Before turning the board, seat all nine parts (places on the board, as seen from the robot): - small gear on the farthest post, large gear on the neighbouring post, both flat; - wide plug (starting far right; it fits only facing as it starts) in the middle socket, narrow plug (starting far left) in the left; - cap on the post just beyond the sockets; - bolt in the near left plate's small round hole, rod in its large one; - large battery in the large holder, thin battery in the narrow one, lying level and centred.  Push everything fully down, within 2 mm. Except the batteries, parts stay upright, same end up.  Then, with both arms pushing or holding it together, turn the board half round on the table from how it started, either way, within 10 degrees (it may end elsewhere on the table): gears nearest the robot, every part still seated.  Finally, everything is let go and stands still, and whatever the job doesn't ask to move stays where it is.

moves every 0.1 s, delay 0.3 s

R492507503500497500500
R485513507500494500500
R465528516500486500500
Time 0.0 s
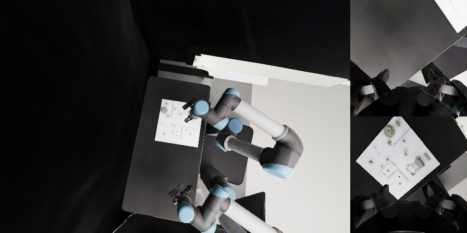C581 R529753289499600499580501561085 L508755165500600497579501561085

R451537522500480499500
R437546527500475499500
R434545528500474499500
R432545529500473500500
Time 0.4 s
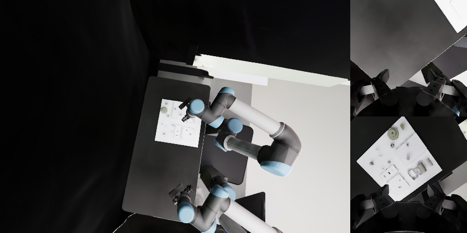C581 R521758293498600499573501569085 L508755165500600497579501561085

R432544530500473499500
R435545529501474499500
R437545528501475499500
R452545520500481499500
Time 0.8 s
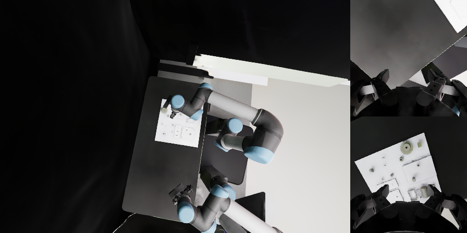C581 R494776306499600500543501590085 L508755165500600497579501561085

R465545515500486499500
R485544506500493499500
R494544502500497500500
R501535498
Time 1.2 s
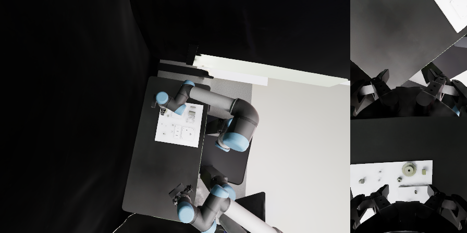C581 R477789314500600500521500598085 L508755165500600497579501561085

R501528498
R501515499
R502509499
R502503499
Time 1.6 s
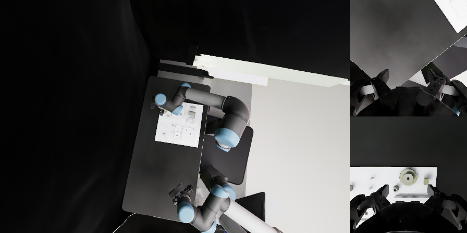C581 R474802315499600501517500599085 L508755165500600497579501561085

R502503498
R502502499
R501502499
hold
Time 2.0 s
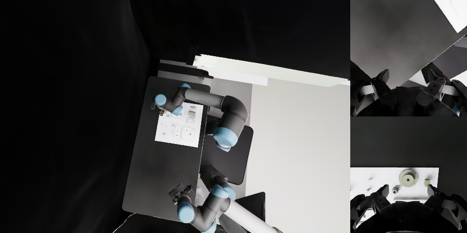C581 R474805315500600500517500599085 L508755165500600497579501561085

hold
hold
hold
R500507500500499500466
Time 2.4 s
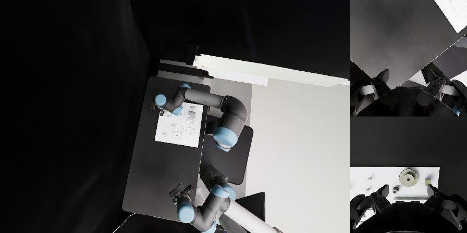C581 R474805315500600500517500599085 L508755165500600497579501561085

R500514500500499500466
R500527500500499500466
R500534500500500500480
R500533500500500500494
R500526500
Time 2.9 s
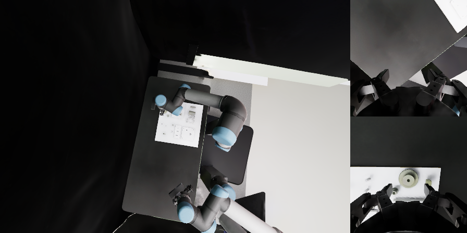C581 R474809315500600500516500599063 L508755165500600497579501561085

R500513500
R500506500
hold
hold
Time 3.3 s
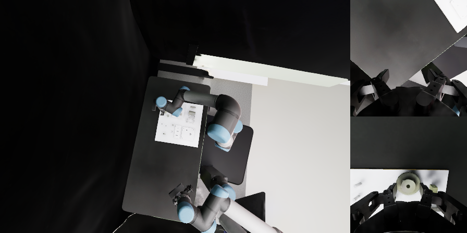C581 R474819315500600500516500599051 L508755165500600497579501561085

R500500500500500500460
R500500500500500500460
R500500500500500500460
R500500500500500500464
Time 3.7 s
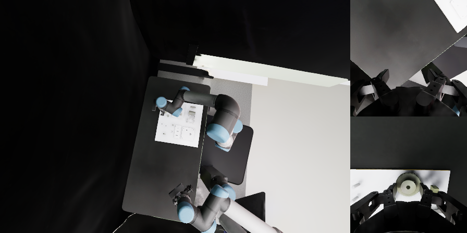C581 R474820315500600500516500599050 L508755165500600497579501561085

R500500500500500500468
R500500500500500500468
R500500500500500500468
hold
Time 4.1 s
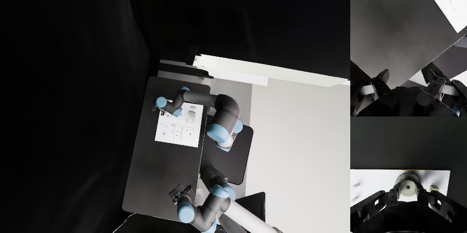C581 R474820315500600500516500599032 L508755165500600497579501561085

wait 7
R500488500
R500477500
R501473487
R502477474
R505487448
R508492433
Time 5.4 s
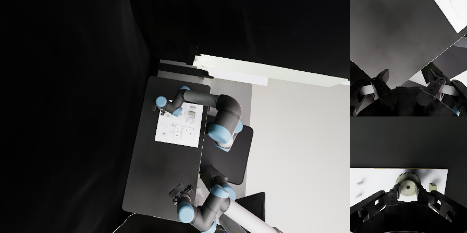C581 R474816314500600500516500599032 L508755165500600497579501561085

R510498425
R509498430
R506505452
R503510470
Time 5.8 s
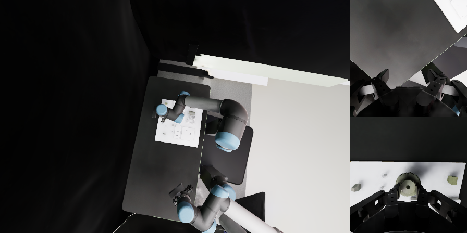C581 R476812296501600500516500599032 L508755165500600497579501561085

R501508490
R500503495
hold
hold
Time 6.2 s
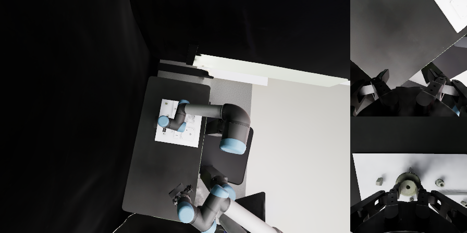C581 R478814280500600500516500599032 L508755165500600497579501561085

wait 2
R500501500
R500502500
R500503500
R500504500
R501503500
R501502500
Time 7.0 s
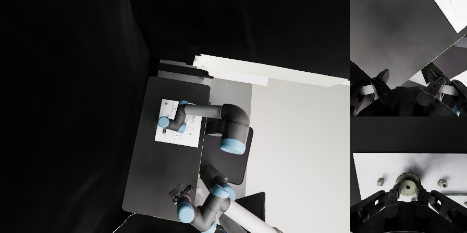C581 R478815279500600500516500599032 L508755165500600497579501561085

hold
hold
hold
R500502500
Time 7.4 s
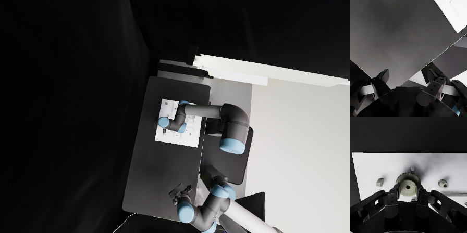C581 R478816279500600500516500599032 L508755165500600497579501561085

R500504500
R500507500
R500509500
R500509500
R500507500
R500504500
hold
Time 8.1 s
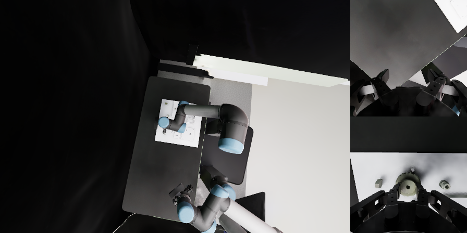C581 R478818279500600500516500599032 L508755165500600497579501561085

hold
hold
R500500500500500500514
R500500500500500500511
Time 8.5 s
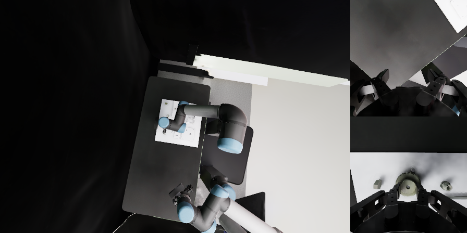C581 R478819279500600500516500599032 L508755165500600497579501561085

R500491502
R501482503500500500496
R503480517500500500489
R505485530500500500489
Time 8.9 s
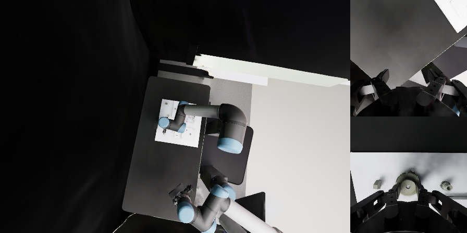C581 R478819279500600500516500599039 L508755165500600497579501561085

R507492549
R509495557
R508498549
R506498534
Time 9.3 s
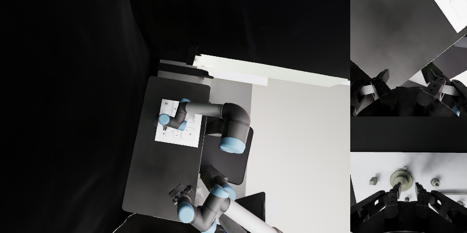C581 R480814288501600500516500599032 L508755165500600497579501561085

R502498515
R501498507
R500498501
R500498501
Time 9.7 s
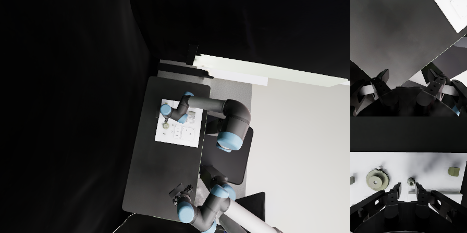C581 R482814301501600500516500599032 L508755165500600497579501561085

R500498501
R500498501
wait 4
R500505501
R500510501
R500515500
R500516500
R500512500
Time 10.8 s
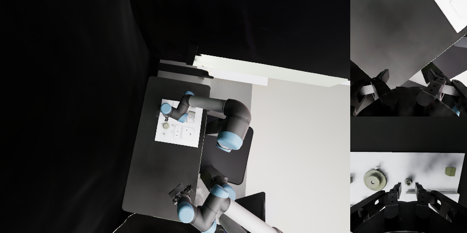C581 R482814302500600500516500599032 L508755165500600497579501561085

R500507499
R501503499
R501503499
R501503499500500500468
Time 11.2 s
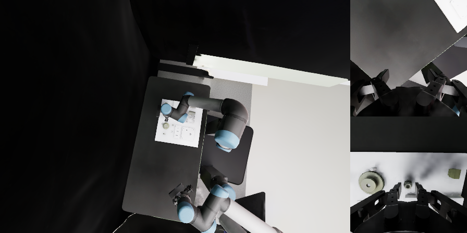C581 R482818302500600500516500599032 L508755165500600497579501561085

R500502499500500500468
R500502499500500500469
R500501500500500500482
R500501500500500500486
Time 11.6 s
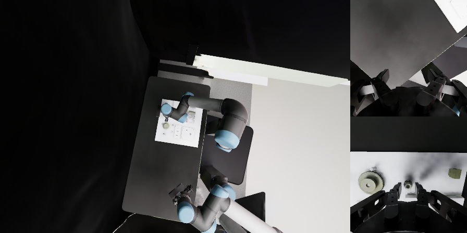C581 R482818302500600500516500599024 L508755165500600497579501561085

R500501499500500500486
R501501499500500500486
hold
hold
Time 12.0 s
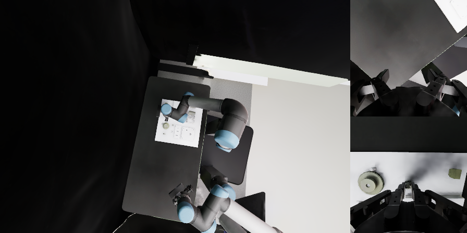C581 R482819302500600500516500599014 L508755165500600497579501561085

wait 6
R501492500
R501484500
R497475495
R492472490
R481479475
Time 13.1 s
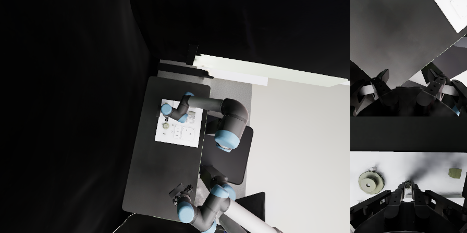C581 R482818302500600500516500599014 L508755165500600497579501561085

R472488464
R468498458
R470501461
R480506473
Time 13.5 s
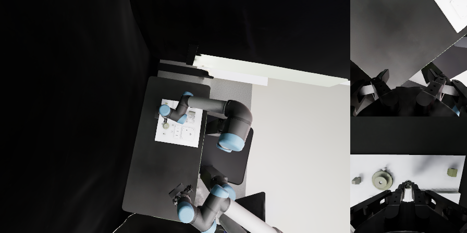C581 R479810297500600500516500599014 L508755165500600497579501561085

R488510484
R496507495
R497503498
hold
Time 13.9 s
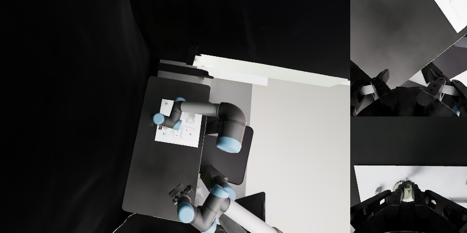C581 R470811284500600500516500599014 L508755165500600497579501561085

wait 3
R498500500
R498502500
R498503500
R499504500
R500504500
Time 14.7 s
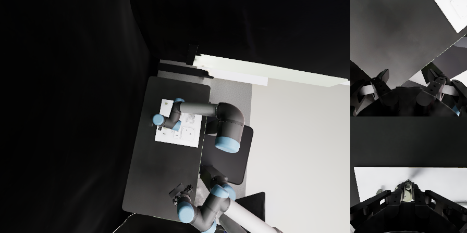C581 R469813284500600500516500599014 L508755165500600497579501561085

R500504500
R501503500
R501502500
hold
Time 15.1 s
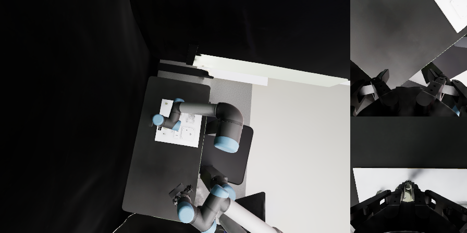C581 R468814284500600500516500599014 L508755165500600497579501561085

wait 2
R501502500
R501504500
R500505500
R500505500
R500504500
R500503500
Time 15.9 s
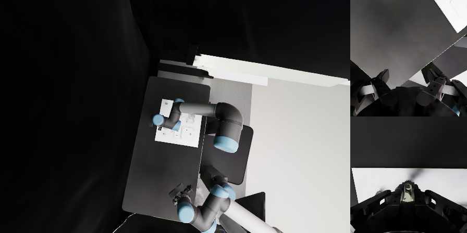C581 R469815283500600500516500599014 L508755165500600497579501561085

R500502500
hold
hold
hold
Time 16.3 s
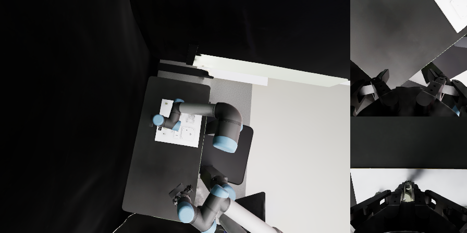C581 R469817283500600500516500599014 L508755165500600497579501561085

R500502500
R500504500
R500505500
R500504500
R500502500
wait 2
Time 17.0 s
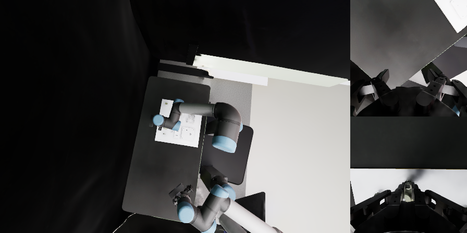C581 R469818283500600500516500599014 L508755165500600497579501561085

hold
R500500500500500500514
R500499500500500500512
R501491501500500500514
R501482501500500500508
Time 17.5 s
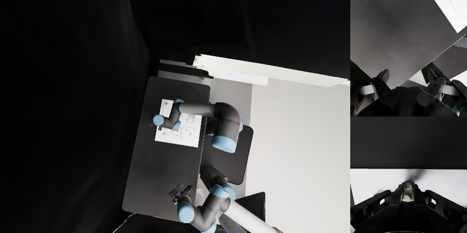C581 R469818283500600500516500599014 L508755165500600497579501561085

R502479514
R503481526
R508489548500501500500
R511492559
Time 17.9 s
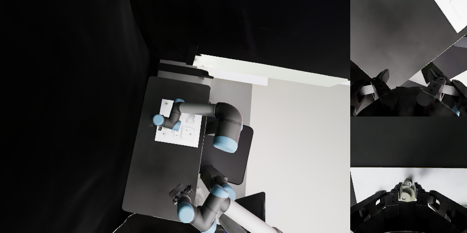C581 R469815284500600500516500599028 L508755165500600497579501561085

R513496570
R514496571500501501500
R513497569
R512497565500502501500
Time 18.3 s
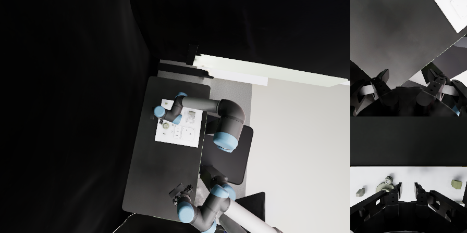C581 R472812300501600500517500599028 L508755165500600497579501561085

R509498548
R506500533
R502500515
R500500507
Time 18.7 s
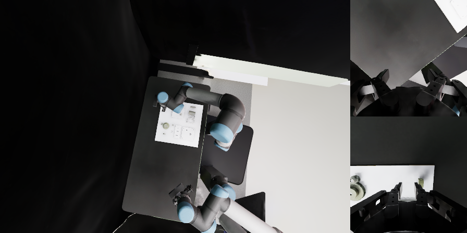C581 R478812324500600500519500598028 L508755165500600497579501561085

R499499502
R499499501
hold
hold
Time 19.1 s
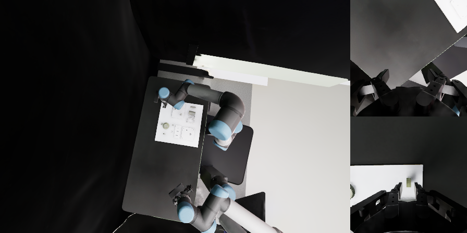C581 R479812329500600500519500598028 L508755165500600497579501561085

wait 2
R500506501
R500512501
R500518500
R501519499
R501514499
R501507499
R501502499
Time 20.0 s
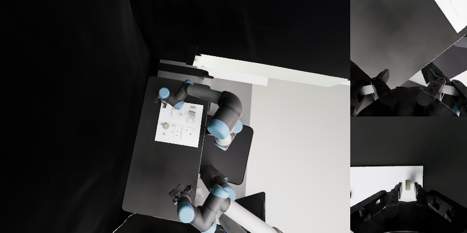C581 R479817330499600500519500598028 L508755165500600497579501561085

hold
R501501499500500499472
R500501499500500499472
R500501500500500500472
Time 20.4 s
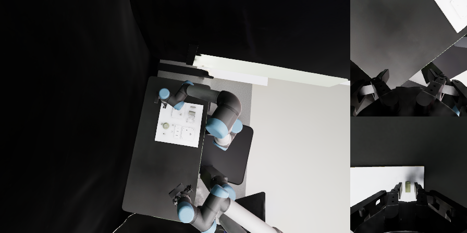C581 R479819330500600500519500598028 L508755165500600497579501561085

R500500500500500500486
R500500500500500500489
R501500499500500499489
R500500500500500500489
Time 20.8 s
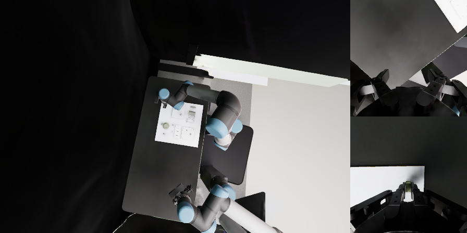C581 R479819330500600500519500598011 L508755165500600497579501561085

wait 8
R500489500
R500478500
R504472490
R507474481
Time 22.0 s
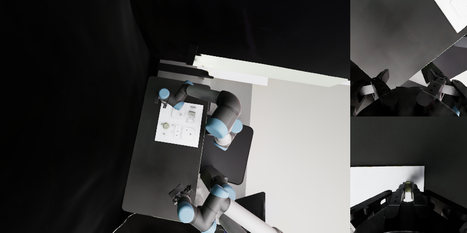C581 R479819330500600500519500598011 L508755165500600497579501561085

R516484459502500499490
R522491444503499498490
R528497430504499498490
R528497429503499499490
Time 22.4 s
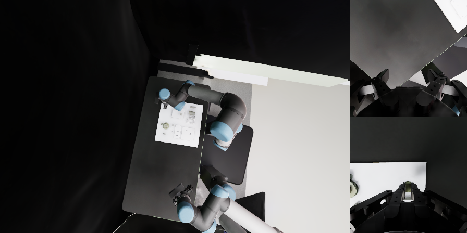C581 R481810323501600500519500598011 L508755165500600497579501561085

R528497427503499499490
R528497427503499498490
R528497428503498498490
R529498429503499498490
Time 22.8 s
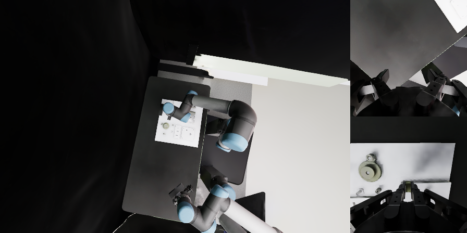C581 R490810301504600504518496598011 L508755165500600497579501561085

R523504443503499499490
R518509455
R509515478
R505517489
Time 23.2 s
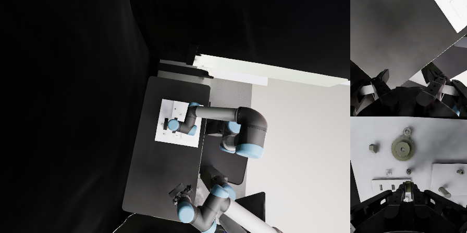C581 R501810273507599508516491598011 L508755165500600497579501561085

R500512499
R500505499
hold
hold
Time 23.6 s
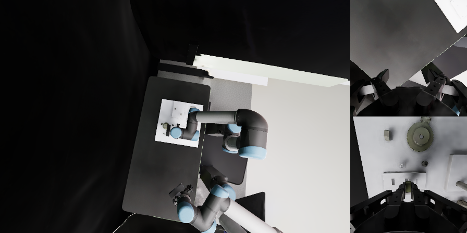C581 R503816267507599508516491598011 L508755165500600497579501561085

R500502499
R500504499
R501504499
R501503500
R500502499
R498501498
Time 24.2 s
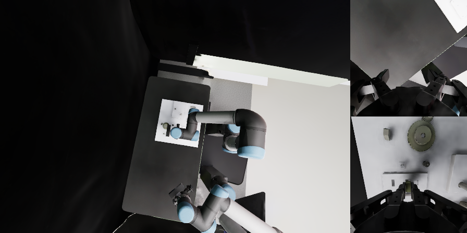C581 R503816267507599508516491598011 L508755165500600497579501561085

R498501497
R498501497
R498502498
R499502499
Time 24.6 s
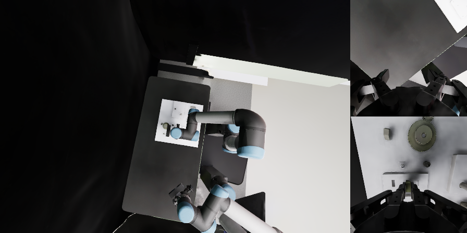C581 R503817266506599509516490598011 L508755165500600497579501561085

R499502499
R500501499
hold
hold
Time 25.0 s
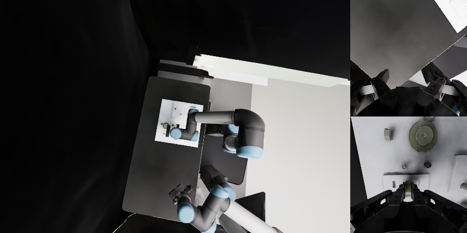C581 R503817266507599509516490598011 L508755165500600497579501561085

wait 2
R500501500498500501490
R500502501496500502490
R501504501494500504490
R501504501493500505490
R501503501495500505490
R500502501497500503490
hold
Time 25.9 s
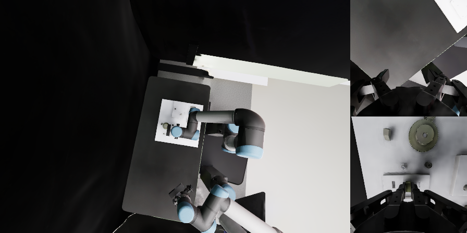C581 R503819267504600504516495599011 L508755165500600497579501561085

hold
hold
hold
R501500500500500500514
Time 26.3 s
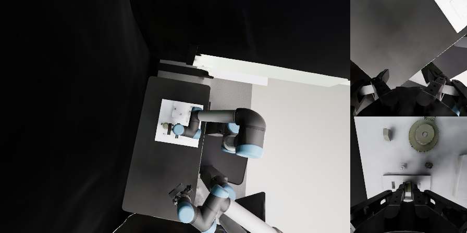C581 R503819267500600500516500599011 L508755165500600497579501561085

R501499500500500500511
R500491500500500500514
R500482500500500500508
R490478499500501500500
